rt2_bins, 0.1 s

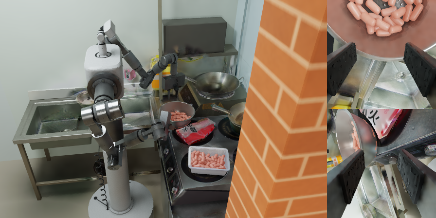R 357 -80 162, 34 66 -67, -29 -61 -74, 38. L 441 275 165, -1 0 -100, -92 -39 1, 56. Camera 116 -1552 1328, 11 82 -56, 99 -14 0

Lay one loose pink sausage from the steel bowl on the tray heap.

0 125 147 126 130 127 118 156 128 128 128 128 128 127 104
